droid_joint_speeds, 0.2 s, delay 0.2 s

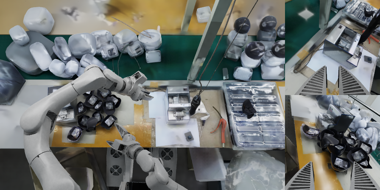R joints -94 -23 -56 -144 -40 -61 32, 337 168 114, 52 64 -57, 86 -36 37, 97. L joints 6 46 75 -102 -94 65 -1, 531 -26 211, 17 -56 -81, -82 -54 20, 29. Camera 73 -6 1263, 40 2 -92, 5 -100 0

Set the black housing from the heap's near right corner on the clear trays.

[0.03, 0.00, -0.03, 0.02, -0.01, 0.01, 0.00, 0.19, 0.00, 0.00, 0.00, 0.00, 0.00, 0.00, 0.00, 0.74]
